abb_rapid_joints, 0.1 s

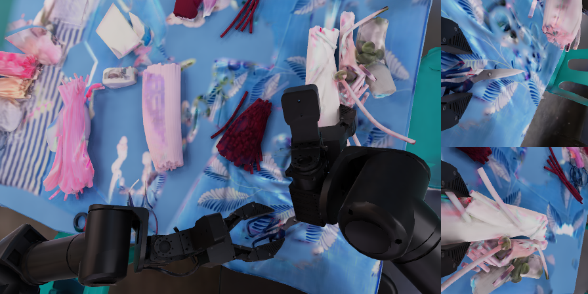R joints -21 -32 30 -116 -87 52 -67, 500 -126 83, 64 6 -76, 10 -100 0, 61. L joints -35 53 -66 -138 61 54 15, 271 -22 41, 25 -59 -77, -92 -40 1, 57. Camera 302 -197 720, 19 41 -89, 7 -91 -40
T_ROB_R: MoveAbsJ [-21.2,-31.7,30.1,-116.2,-86.8,52.1,-67.1], vmax, fine, tool0;
T_ROB_R: g_MoveTo 60.8;
T_ROB_L: MoveAbsJ [-34.9,53.1,-65.9,-137.6,60.6,54.5,15.1], vmax, fine, tool0;
T_ROB_L: g_MoveTo 56.8;

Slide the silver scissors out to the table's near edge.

T_ROB_R: MoveAbsJ [-16.4,-29.3,31.9,-118.7,-82.9,47.5,-71.4], vmax, fine, tool0;
T_ROB_R: g_MoveTo 20.3;
T_ROB_L: MoveAbsJ [-35.8,55.6,-67.1,-139.2,53.4,54.1,5.1], vmax, fine, tool0;
T_ROB_L: g_MoveTo 15.5;
